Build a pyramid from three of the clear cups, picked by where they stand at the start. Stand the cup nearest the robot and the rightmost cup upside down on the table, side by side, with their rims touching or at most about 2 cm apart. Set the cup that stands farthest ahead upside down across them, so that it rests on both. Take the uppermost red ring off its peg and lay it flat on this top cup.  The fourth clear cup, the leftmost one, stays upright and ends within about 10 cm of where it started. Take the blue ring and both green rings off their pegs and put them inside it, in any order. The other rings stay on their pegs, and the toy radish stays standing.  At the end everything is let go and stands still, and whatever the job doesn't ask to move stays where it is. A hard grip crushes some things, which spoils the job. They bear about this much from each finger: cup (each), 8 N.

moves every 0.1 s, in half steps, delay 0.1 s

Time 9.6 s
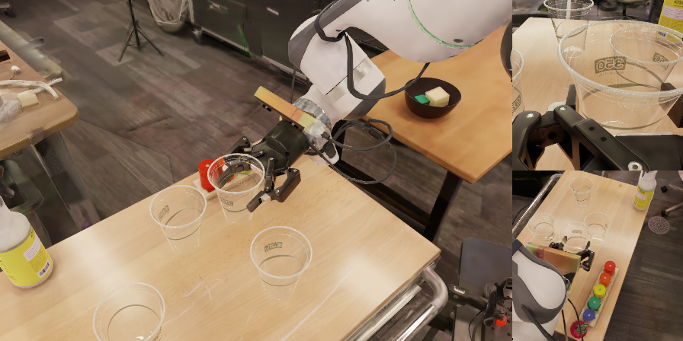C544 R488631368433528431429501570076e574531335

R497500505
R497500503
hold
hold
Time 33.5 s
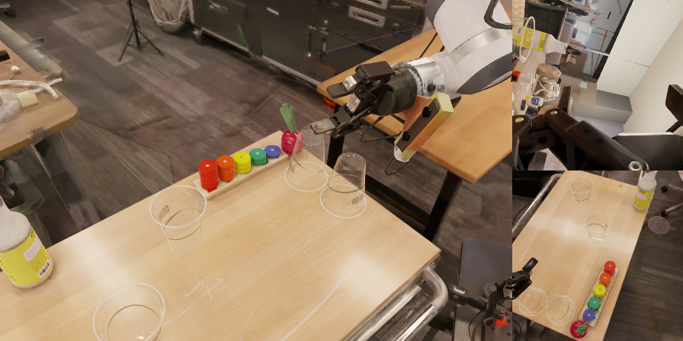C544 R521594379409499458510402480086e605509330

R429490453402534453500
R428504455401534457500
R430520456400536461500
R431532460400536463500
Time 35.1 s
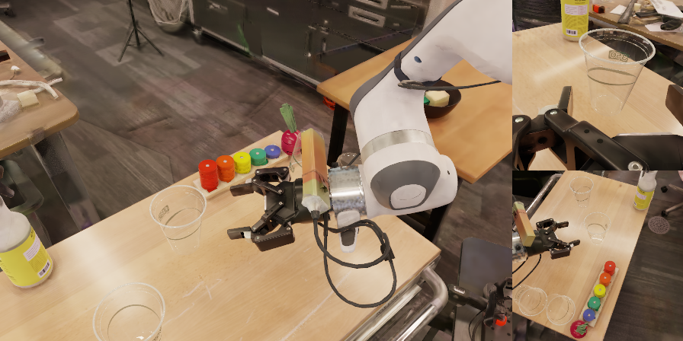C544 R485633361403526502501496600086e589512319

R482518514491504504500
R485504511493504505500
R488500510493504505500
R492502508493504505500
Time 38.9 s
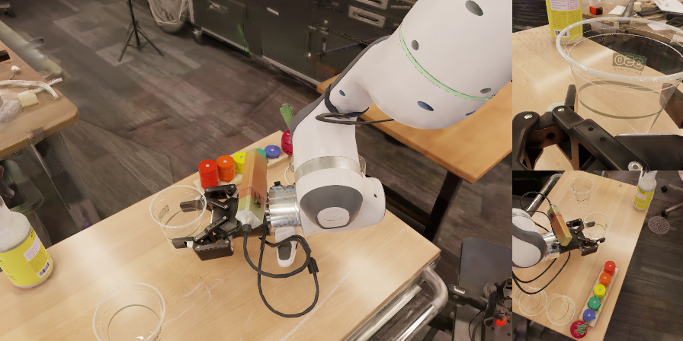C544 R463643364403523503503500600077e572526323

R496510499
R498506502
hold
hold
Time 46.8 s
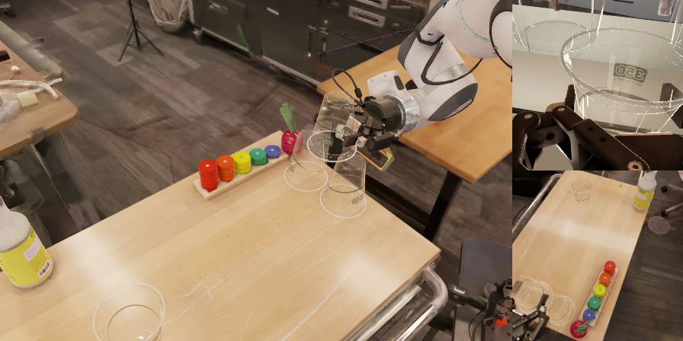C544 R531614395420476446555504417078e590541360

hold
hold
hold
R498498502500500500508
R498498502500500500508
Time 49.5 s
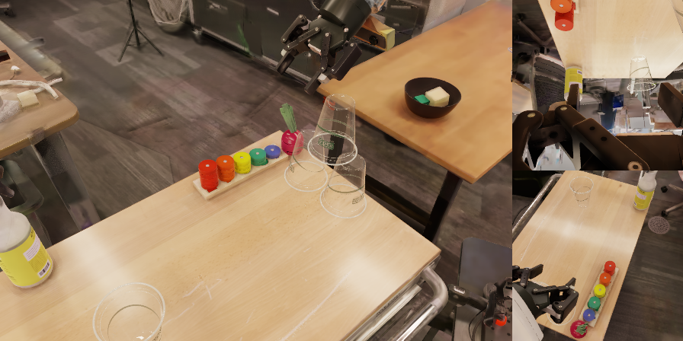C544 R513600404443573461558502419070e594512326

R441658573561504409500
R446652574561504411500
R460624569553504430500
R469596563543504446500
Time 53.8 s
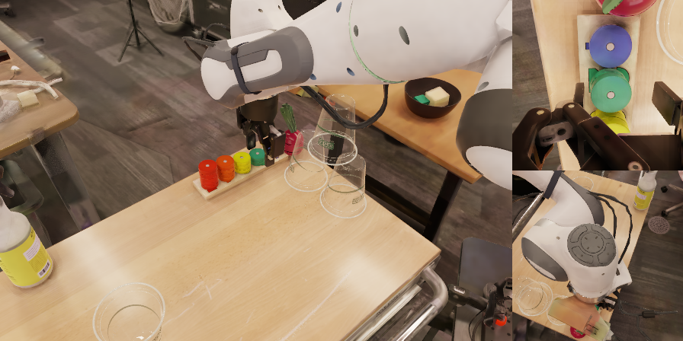C544 R502650416502600501556500417065e561540322

R489512512
R489512512
R489512512497498503460
R492510510500498502460
R492506506500500500461
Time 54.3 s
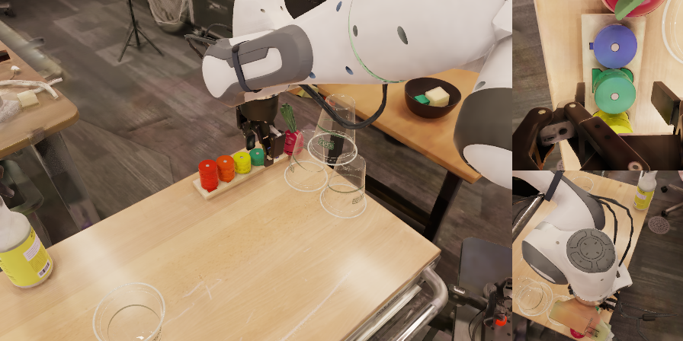C544 R502651416500600500557500418059e561540323

R495502503500500498470
R496500499500500498479
R498498498498500500488
R501498496498502500488
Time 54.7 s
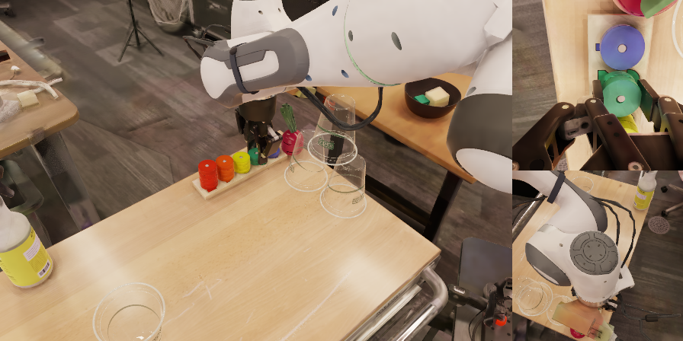C544 R501652417499600501558501418037e560542323

R503498497498502500488
R503498497
R503498497
R503498497
R503498497
R505492495
R510486492
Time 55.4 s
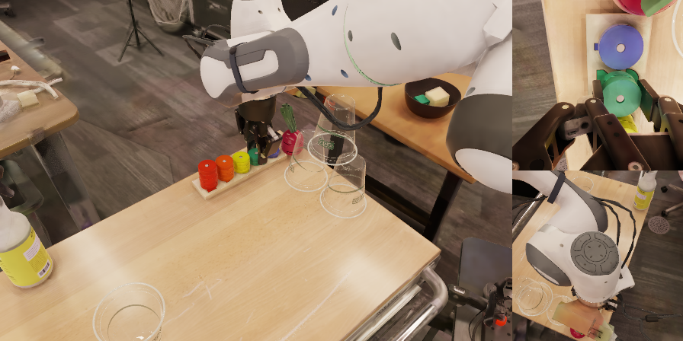C544 R501652417499600500558500418037e560542324

R512478490
R515470487
R516462485
R517458481
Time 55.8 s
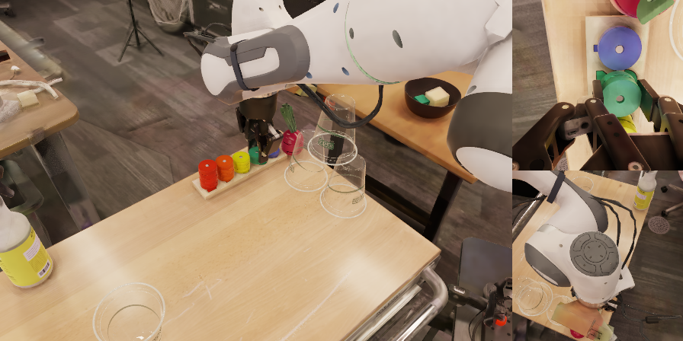C544 R501650418499600500557500418037e561541323

R517456481
R518458482
R518450482
R520444484
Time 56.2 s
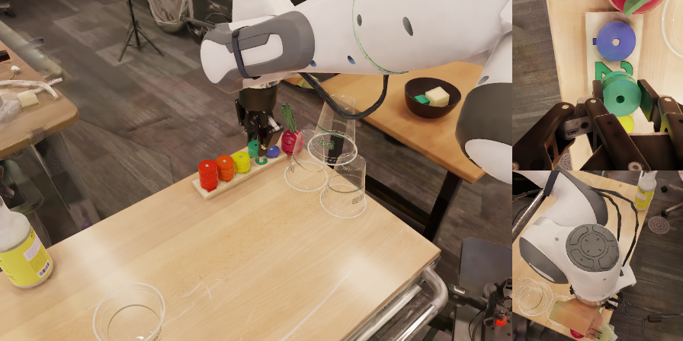C544 R501645417498600500557501418037e562539323

R520454484
R520468484
R520482484
R522492486
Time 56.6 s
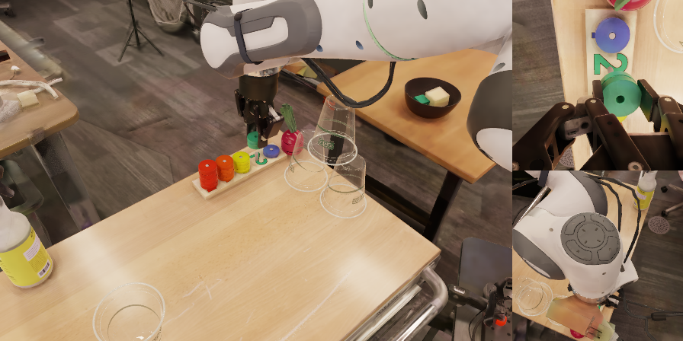C544 R501640417498600499557501418037e563537322

R517496487
R510496492
R505496497
hold
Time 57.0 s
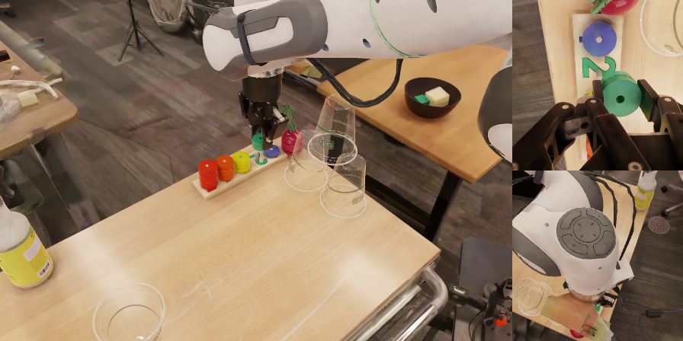C544 R503639415500600499557499418037e564535320

R499498506
R496500507
R496502507
R497504505
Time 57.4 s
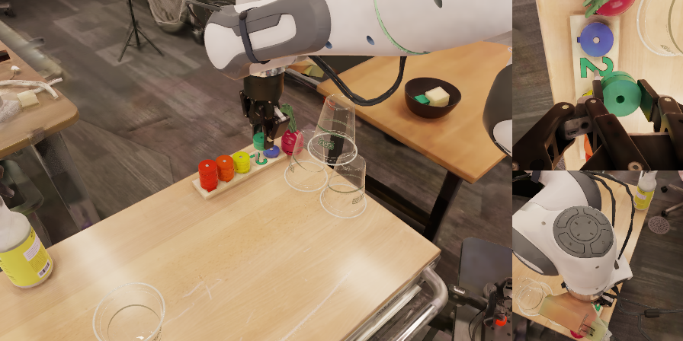C544 R504639415500600499557499418037e564534320

R497504503
R498504502
R496504501
R496504501
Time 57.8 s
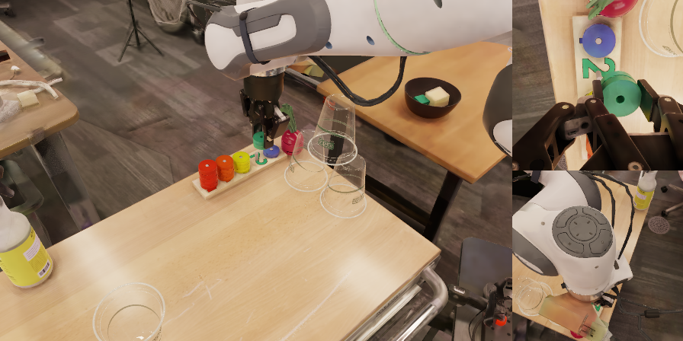C544 R503639415500600500557500418037e564534320

R498504502
R498504502
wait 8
R490484488
R484468472
R466442431
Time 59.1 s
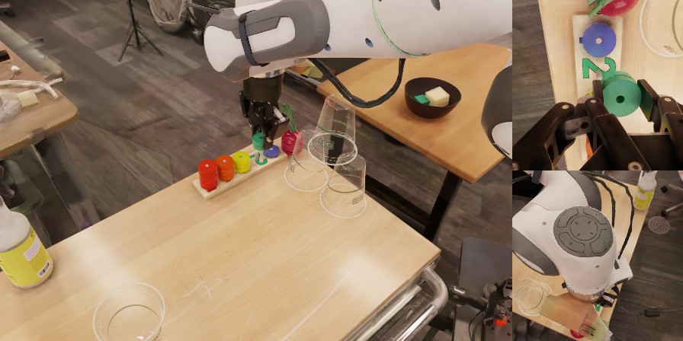C544 R503639415500600500557500418037e564533318

R454418395
R448408359
R451408337
R457418328495502497490
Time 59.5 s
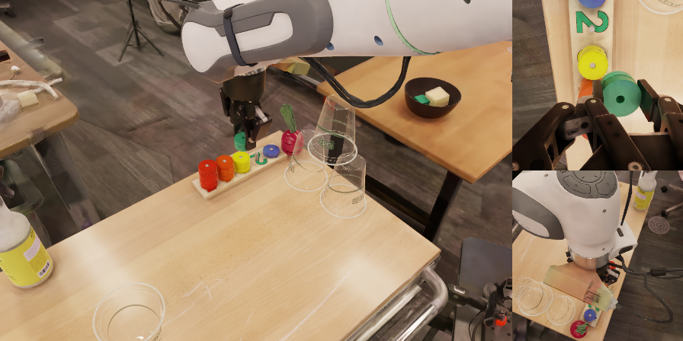C544 R493630403499600503558503418037e565530312

R463428328493502496490
R466436330493502496490
R465442334493502496490
R465446334495502497490
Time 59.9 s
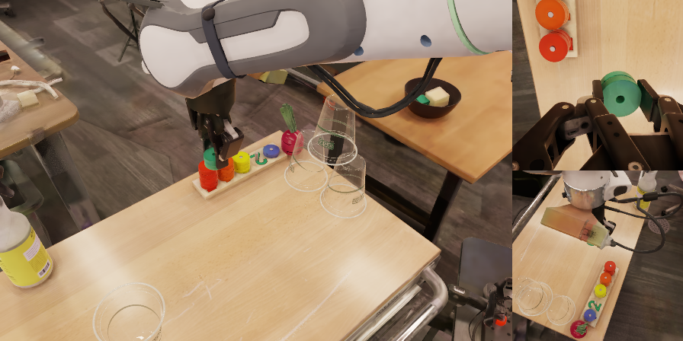C544 R480618375498600503558503419037e570523300

R465450336495502495490e538466457
R465458336495502495490e531474462
R461462337495502495490
R454470338495502495490
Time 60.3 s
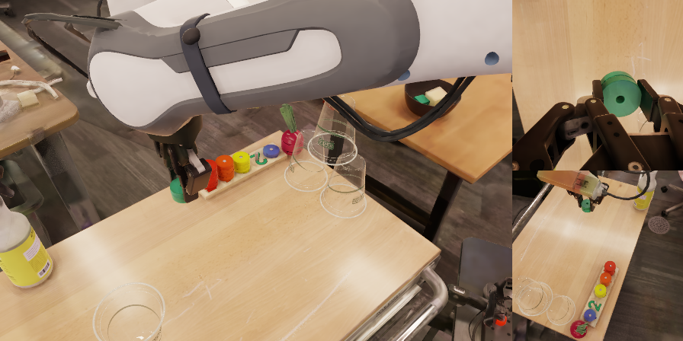C544 R472613354498600502558503419037e573520293

R450478339495502495490
R452504348497502495490
R452528358499502494490
R464570394500502492490
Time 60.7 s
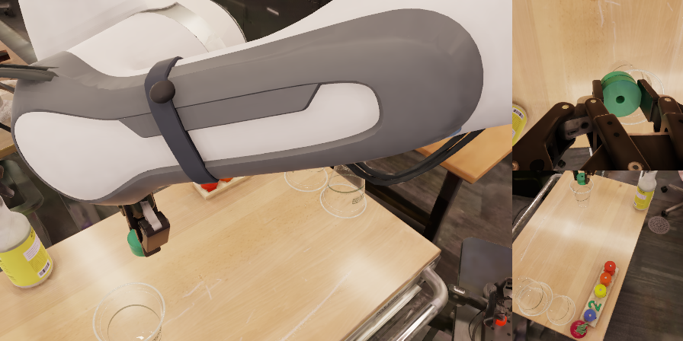C544 R462611328497600500558502419037e574521287

R472600426499502494490
R482614463
R486616489
R492598500
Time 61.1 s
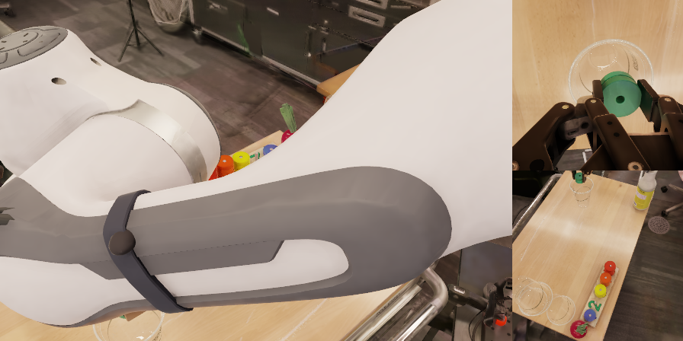C544 R458624316500600501558501419037e569527282

R497580503
R500554502
R500532500
R501514496
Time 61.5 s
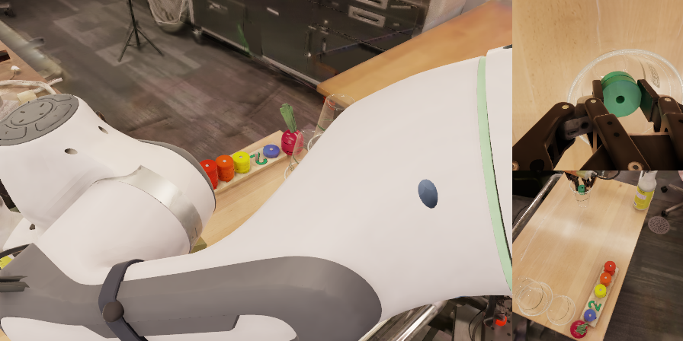C544 R458637317501600502557501418037e565532280

R503506497
R503502497
R503502497
R503502495
R503502495
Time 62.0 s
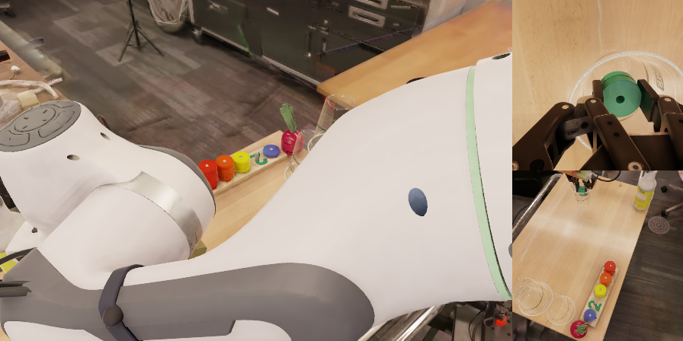C544 R457638317500600502556501417037e564533280

R503502497
R504500499
hold
R502498498
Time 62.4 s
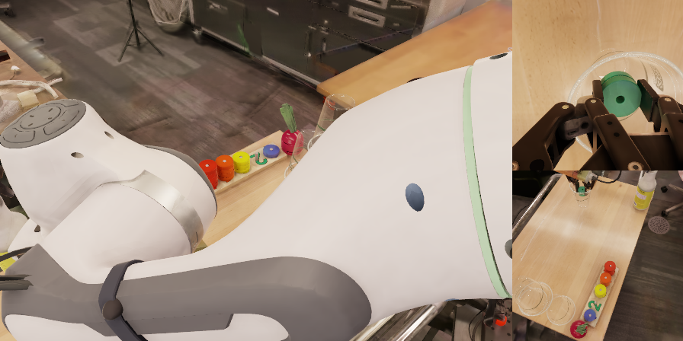C544 R458638317500600500557500418037e564533280

R503496497
R503496497
R503496497
R503496497
hold
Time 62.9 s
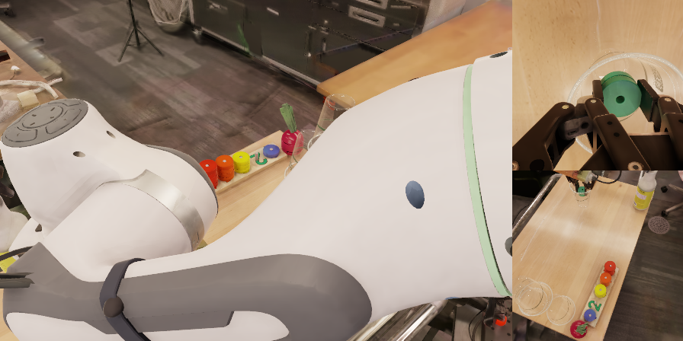C544 R458638316500600500557500418037e565532281

hold
hold
hold
hold
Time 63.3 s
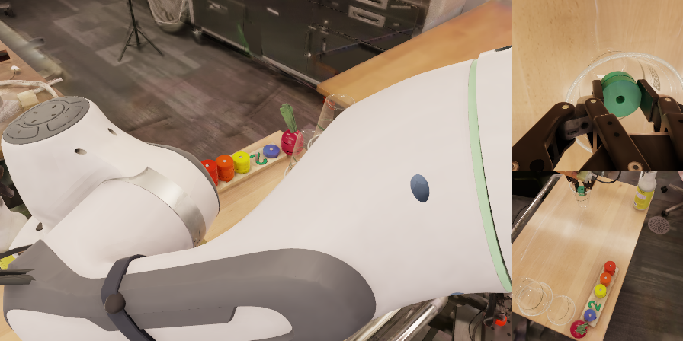C544 R458638316500600499557500418037e565532281

hold
R500500502502500498514
R500500502
hold
R500500502502500498496
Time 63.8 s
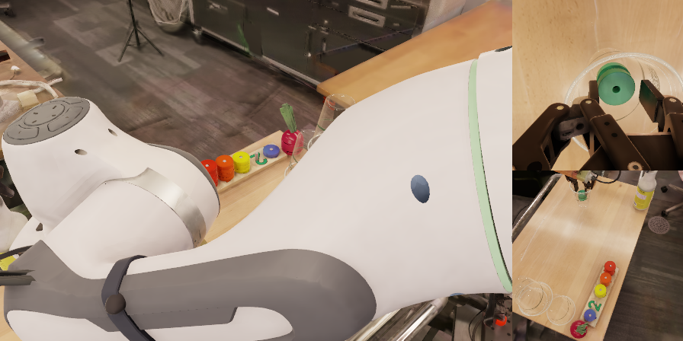C544 R458638316500600499557500418047e565532281

R500500502502500498489
R500500502502500498491
hold
R499500504
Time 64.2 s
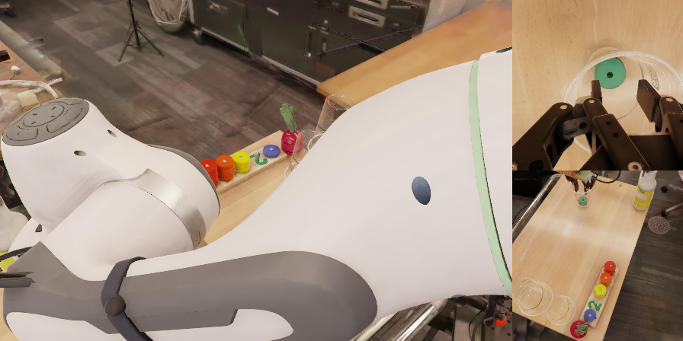C544 R458638316500600499558500418039e565532281

R499500504
R499500504
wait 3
R498478502
R498454502
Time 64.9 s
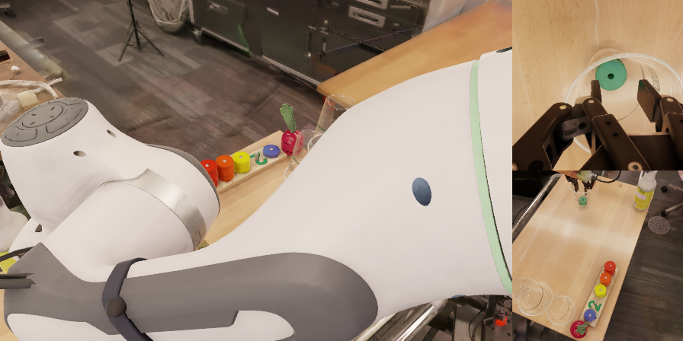C544 R458638316500600500558500418039e565532281

R506408512500504498500
R514370520499508496500
R534366557500512492500
R554376590500514490500
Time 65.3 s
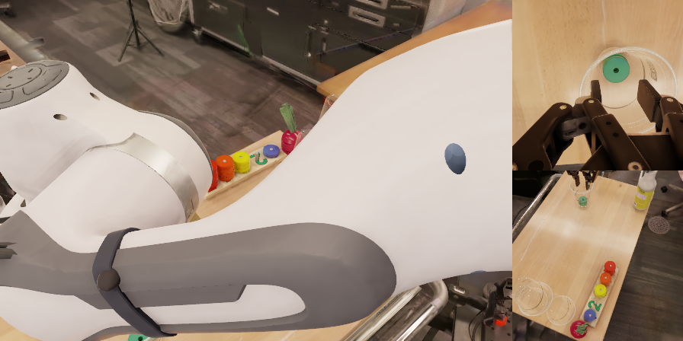C544 R458627320501600503557502418039e567530281

R568418624498514489500
R576454644498514489500
R580486653498512491500
R582506656498508491500
